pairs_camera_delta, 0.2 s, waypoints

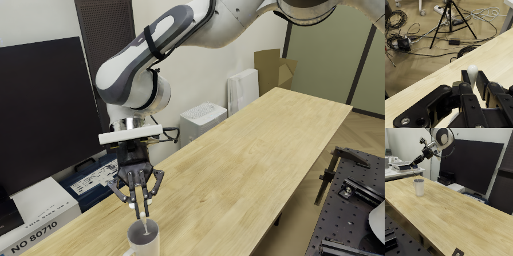R -112 191 568, 24 91 -34, -96 17 -22, 13. Camera 707, 0 -85 -52

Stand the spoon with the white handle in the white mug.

position x=-7 y=+31 z=+23 rotation rx=-0.8 ry=-1.0 rz=+1.0 grip=-12
